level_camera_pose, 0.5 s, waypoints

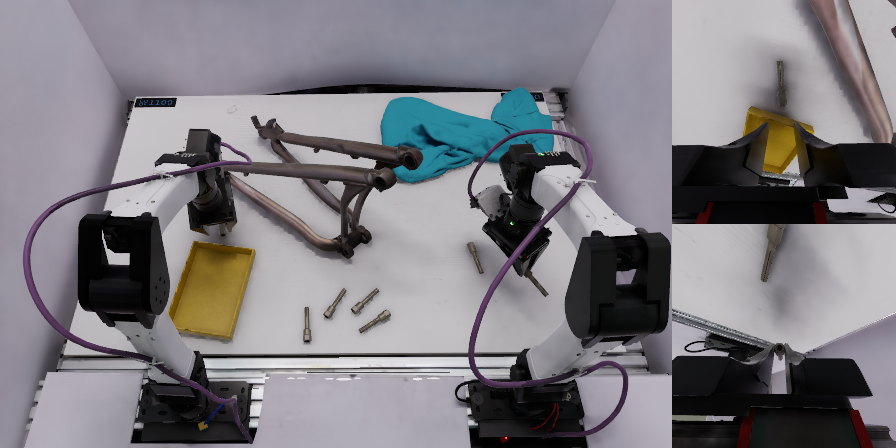R 343 856 409, 5 100 -8, 81 0 58, 17. L -271 889 524, -9 95 29, 98 3 21, 42. Camera 953, -2 86 51, 100 2 0
R586714352505600492581500558017 L432722381491595529598503521042

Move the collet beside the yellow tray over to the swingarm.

R586714352505600492581501558000 L431725386492594532597501524042
